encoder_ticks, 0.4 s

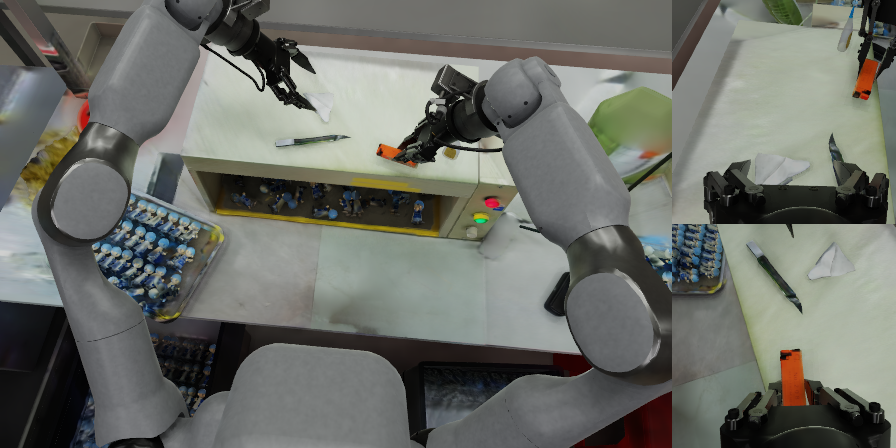R joints 89 65 -130 79 95 -19 -64, 549 -132 311, 14 47 -87, 96 -30 0, 23. L joints 117 73 -78 -40 -82 19 81, 653 41 349, 7 -61 -79, -99 -11 0, 87. Camera 51 -46 1124, 39 2 -92, 9 -100 1
3058,2783,567,2947,3126,1836,1321,23,3385,2881,1161,1591,1113,2268,2975,87

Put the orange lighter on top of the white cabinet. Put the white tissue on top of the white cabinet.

3032,2796,575,2918,3130,1842,1316,0,3380,2888,1161,1607,1114,2270,2993,88
